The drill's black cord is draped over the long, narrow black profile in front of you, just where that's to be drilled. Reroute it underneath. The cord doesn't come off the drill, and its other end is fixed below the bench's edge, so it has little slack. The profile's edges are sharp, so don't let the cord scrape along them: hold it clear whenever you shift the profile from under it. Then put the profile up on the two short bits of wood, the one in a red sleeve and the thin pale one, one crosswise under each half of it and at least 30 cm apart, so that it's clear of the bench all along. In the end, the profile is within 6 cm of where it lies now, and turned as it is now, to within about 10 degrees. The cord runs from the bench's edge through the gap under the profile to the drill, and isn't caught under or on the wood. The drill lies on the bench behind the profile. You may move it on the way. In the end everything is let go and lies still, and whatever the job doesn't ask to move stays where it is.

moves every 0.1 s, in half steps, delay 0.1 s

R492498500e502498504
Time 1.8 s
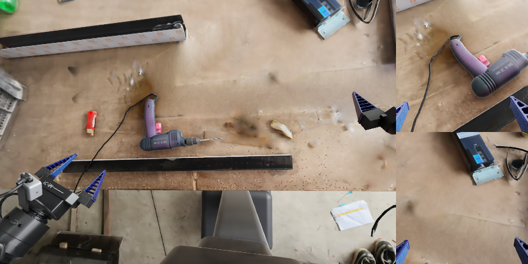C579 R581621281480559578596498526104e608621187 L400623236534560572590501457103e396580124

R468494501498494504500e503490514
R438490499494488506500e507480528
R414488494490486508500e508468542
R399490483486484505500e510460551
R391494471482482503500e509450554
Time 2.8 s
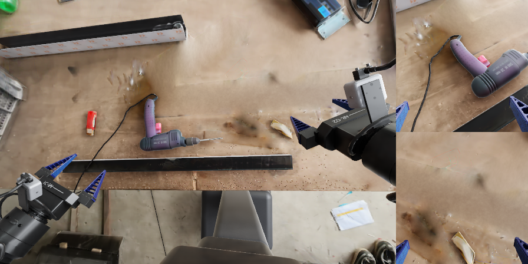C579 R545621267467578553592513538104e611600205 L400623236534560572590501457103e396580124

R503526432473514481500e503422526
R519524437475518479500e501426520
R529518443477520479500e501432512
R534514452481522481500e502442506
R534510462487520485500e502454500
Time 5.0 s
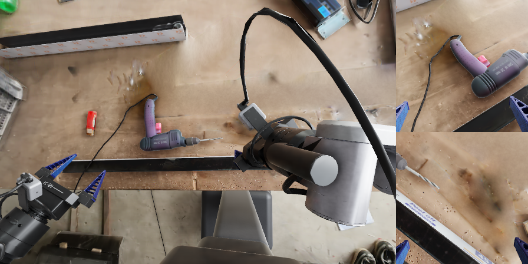C579 R508640252463591519573517566104e591593228 L400623236534560572590501457103e396580124

R331544464511436513500e388544533
R340542455516438511500e389538523
R350538445518442511500e393532513
R367534440518446509500e402526505
R389530439518452507500e412520498
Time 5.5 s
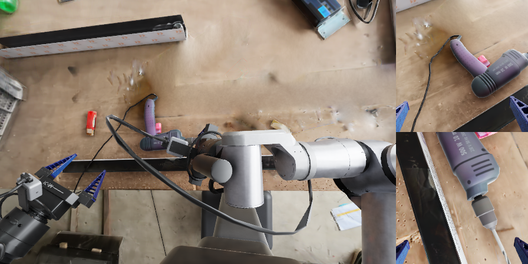C579 R466650241446584504523510597104e564603235 L400623236534560572590501457103e396580124

R410524446516462505500e428516495
R436518457512472505500e448510494
R461510474506484502500e470506497
R486506493502494500500e488502497
R496502502
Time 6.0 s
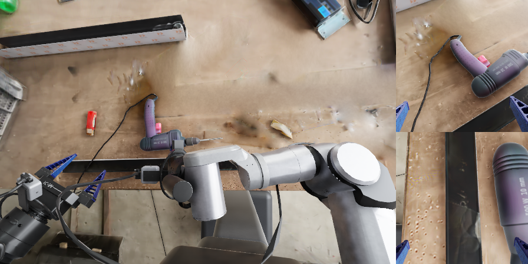C579 R449654230443582498497501600104e549606234 L400623236534560572590501457103e396580124

hold
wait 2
L492506500498500502500e496500504
L470524497492500504500e487500511
L442548491484500509500e477500525
L415568482477500513500e468498535
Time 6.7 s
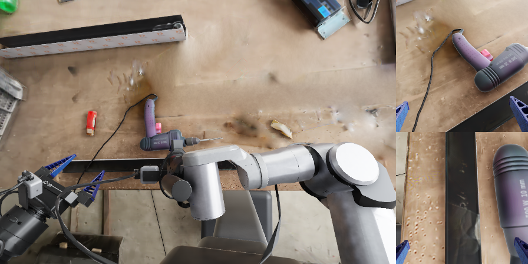C579 R448655230443582498496500600104e549606234 L396626236532564570590502457103e394580126

L397582473469500515500e464496544
L386590461463500516500e462496552
L382588451461500518500e463494556
L383580441459498518500e467492555
L393564437459498516500e472492553
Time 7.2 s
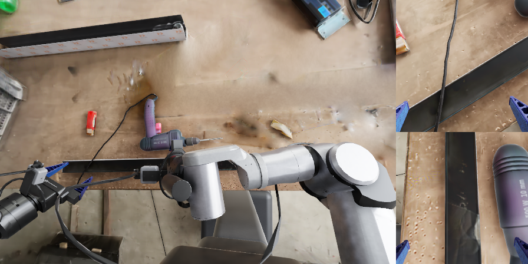C579 R448655230443582498496500600104e549606234 L369648226521586546590502455103e386579137

L409546440463498514500e476492547
L430528451471498511500e484494535
L457514468484498507500e491496522
L483506487494500502500e498498508
L496502496
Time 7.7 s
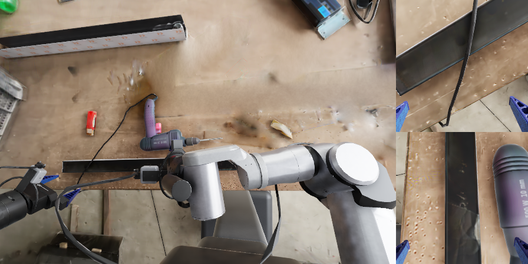C579 R448655230443582498496500600104e549606234 L351656214511597524590500456103e381577147

hold
hold
hold
R496510500500500500460 L502510504500500500460
R490522500500500500460 L504518504500500500460
